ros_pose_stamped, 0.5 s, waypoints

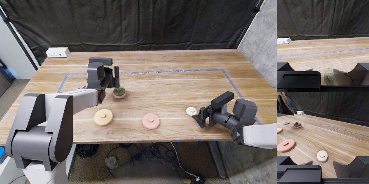R 402 -252 43, 82 43 -38, 48 -88 3, 74. L 581 179 117, 94 -11 -32, -12 -99 0, 74. Camera 15 49 626, 68 -2 -73, -4 -100 -1
right_pose: {position: {x: 0.4019, y: -0.2519, z: 0.0425}, orientation: {x: -0.803, y: -0.214, z: -0.542, w: 0.125}}
right_gripper: {position: 0.0740}
left_pose: {position: {x: 0.5807, y: 0.1794, z: 0.1165}, orientation: {x: 0.811, y: -0.049, z: 0.582, w: 0.035}}
left_gripper: {position: 0.0740}

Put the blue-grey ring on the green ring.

right_pose: {position: {x: 0.4020, y: -0.2520, z: 0.0427}, orientation: {x: -0.803, y: -0.214, z: -0.542, w: 0.124}}
right_gripper: {position: 0.0739}
left_pose: {position: {x: 0.5496, y: 0.3095, z: 0.0869}, orientation: {x: 0.870, y: 0.046, z: 0.489, w: -0.027}}
